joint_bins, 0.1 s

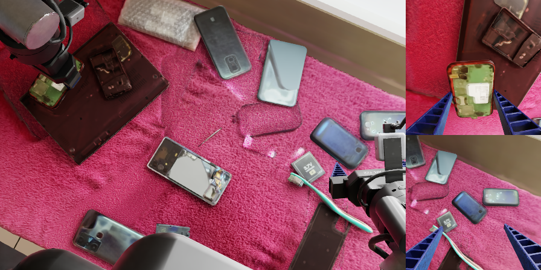R joints -56 -75 73 -116 -41 38 -42, 427 -191 124, 54 31 -78, 50 -86 0, 103. L joints -25 59 -16 -88 60 91 82, 339 401 77, 0 -1 -100, -12 -99 1, 67. Camera 136 -9 1121, 21 10 -97, 44 -90 0

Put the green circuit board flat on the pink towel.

128 128 128 128 128 128 128 255 130 127 128 120 127 130 121 121
